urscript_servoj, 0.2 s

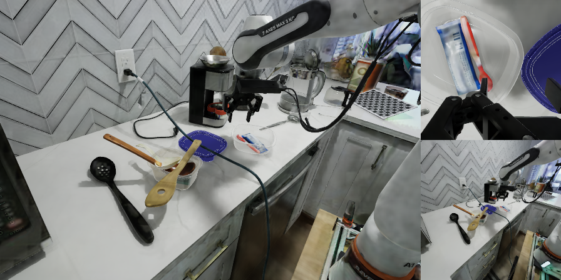R joints -15 -3 -7 -124 2 124 18, 502 -189 115, 3 1 -100, 66 75 3, 69. Camera 162 513 496, 47 -71 -52, -81 -58 7
servoj([-0.2544, -0.0524, -0.1171, -2.1642, 0.0324, 2.1590, 0.3177])
rq_move(54)

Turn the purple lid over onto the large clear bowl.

servoj([-0.2257, 0.0229, -0.0808, -2.0754, 0.0139, 2.1235, 0.6437])
rq_move(23)
